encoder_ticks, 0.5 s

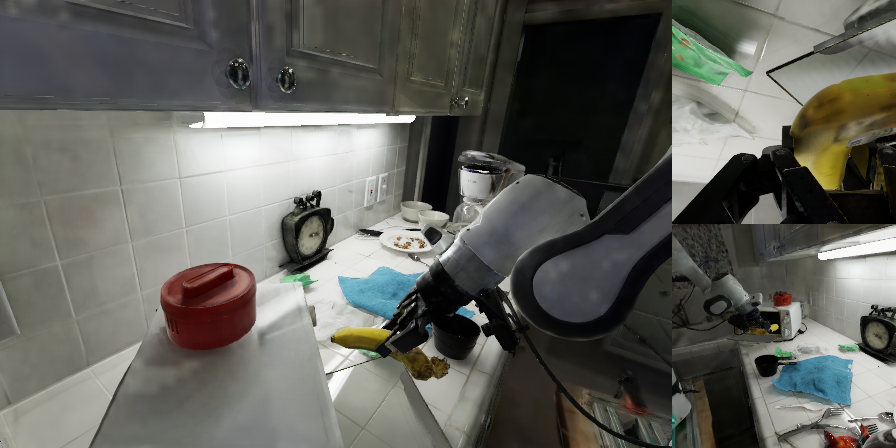R joints 7 -15 10 -162 34 182 -25, 484 82 121, 56 12 -82, -17 99 3, 43. Camera 379 532 489, 39 -86 -34, -90 -43 4
2126,1872,2159,204,2432,4119,1759,43

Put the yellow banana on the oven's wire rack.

2266,1982,2200,204,2406,4352,1873,42
